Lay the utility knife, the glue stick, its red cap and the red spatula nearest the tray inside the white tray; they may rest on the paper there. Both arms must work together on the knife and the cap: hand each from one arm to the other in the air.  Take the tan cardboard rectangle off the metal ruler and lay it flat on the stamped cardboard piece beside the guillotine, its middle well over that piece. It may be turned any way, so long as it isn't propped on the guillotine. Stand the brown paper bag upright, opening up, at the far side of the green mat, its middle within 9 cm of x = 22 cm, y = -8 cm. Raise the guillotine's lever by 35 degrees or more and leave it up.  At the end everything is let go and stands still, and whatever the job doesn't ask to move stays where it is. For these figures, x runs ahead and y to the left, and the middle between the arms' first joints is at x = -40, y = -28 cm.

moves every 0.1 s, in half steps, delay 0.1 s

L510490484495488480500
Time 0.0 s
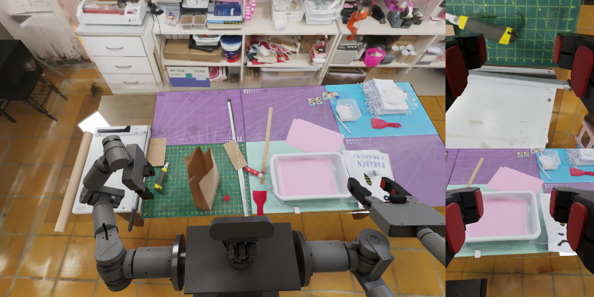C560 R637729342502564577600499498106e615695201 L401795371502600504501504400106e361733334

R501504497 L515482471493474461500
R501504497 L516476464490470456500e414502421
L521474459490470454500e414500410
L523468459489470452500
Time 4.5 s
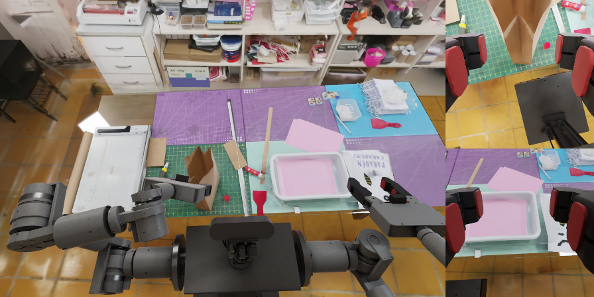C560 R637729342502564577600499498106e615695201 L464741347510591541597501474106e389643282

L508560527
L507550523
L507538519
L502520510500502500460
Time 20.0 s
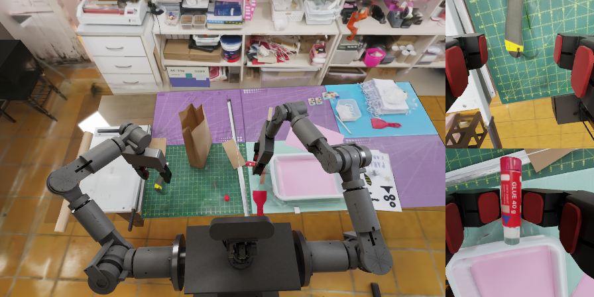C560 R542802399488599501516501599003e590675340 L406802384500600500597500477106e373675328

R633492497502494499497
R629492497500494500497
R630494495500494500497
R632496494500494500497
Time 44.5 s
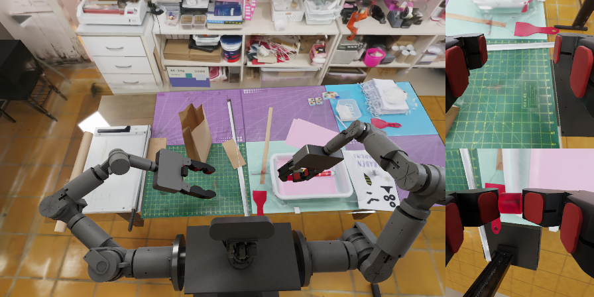C560 R580787373471596500596529501005e620648313 L480779366576565501499502400106e346712318

R628526509500500480497
R627526507500500480497 Le501512502
R628526509500500480497 Le501512502
R626528510500500480497
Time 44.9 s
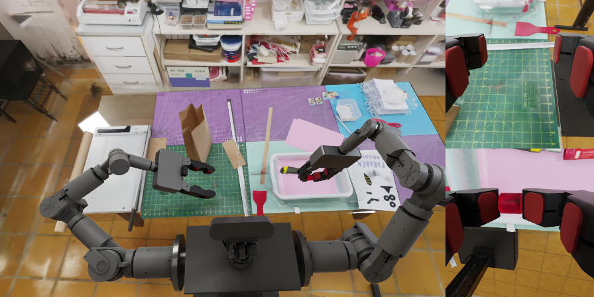C560 R611793375486599500599514501005e623650315 L480779366576565501500502400106e346713318

R613534507500500482497
R605540506501500484497
R578552506501500488497
R557564504500500491497
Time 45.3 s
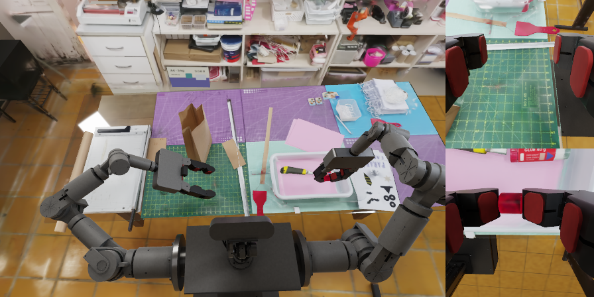C560 R633802377498600501600502501005e626654319 L480779366576565501500502400106e346714318

R529576502
R506584499
R499574498
R500558500
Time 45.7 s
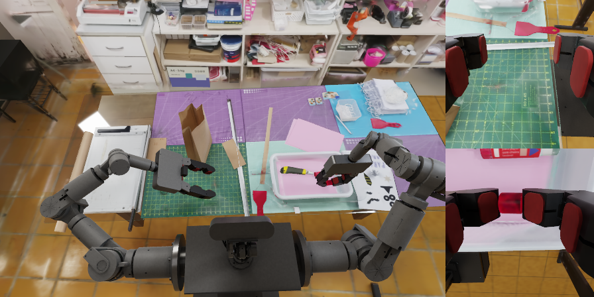C560 R637818376501600500600499501005e628659325 L480779366576565501500502400106e346714318

R500530500500500500540
R500506500500500500540
R500498500500500500540
R502498499500500500540
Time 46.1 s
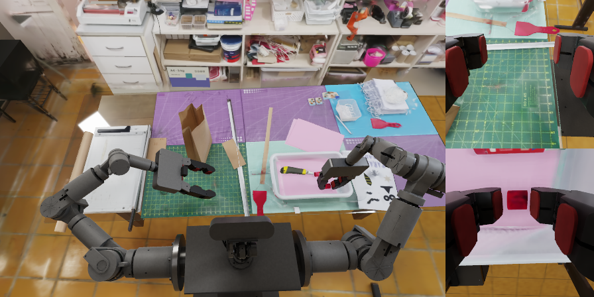C560 R637822376501600500600499501054e629662328 L480779366576565501500502400106e346714318

R502500499500500500540
R500500500500498500525
R500500500500498500509
hold
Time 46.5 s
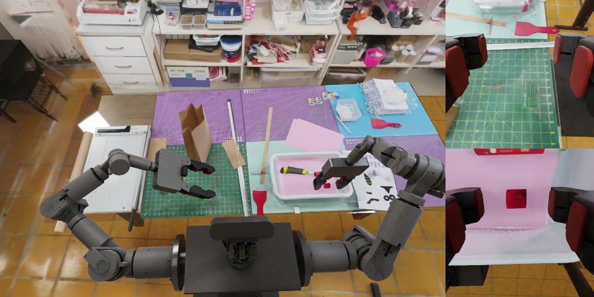C560 R637822376500600500600500501106e629661327 L480779366576565501500502400106e347713320

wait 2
R500474500 L542512500483486501500
R500448500 L582524501466472503500
R499426503 L598530501462468504500
R501416502 L598528501463468502500
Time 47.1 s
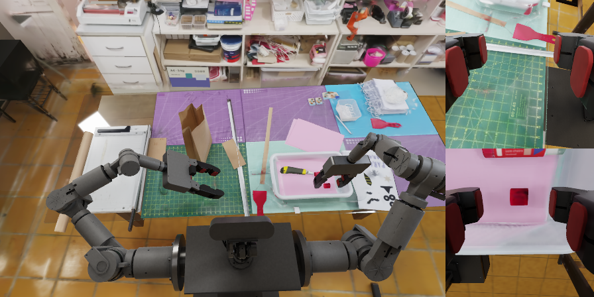C560 R636812376500600500600500502106e628658323 L493783367575567500517482403106e355710327

R501408502 L598528501463468502500
R500408500 L596528502463468502500e584458553
R477434464497504521500 L596528502463468502500
R455458428493508543500 L598528501461468503500
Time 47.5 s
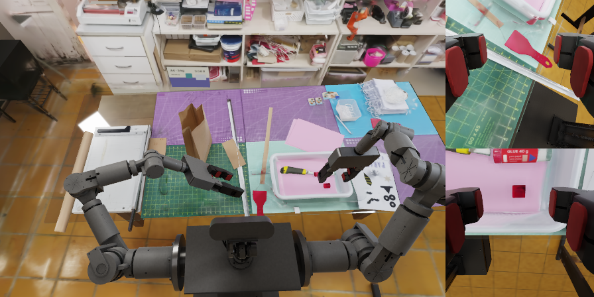C560 R635796376497600500600503501106e629653316 L511789367574568500536460416106e369704337

R448470416493508552500 L598528498461468503500
R447476419494508554500 L598528498461468503500
R447482425497508554500 L597528499461468503500
R449488429499506554500 L598530498461468503500
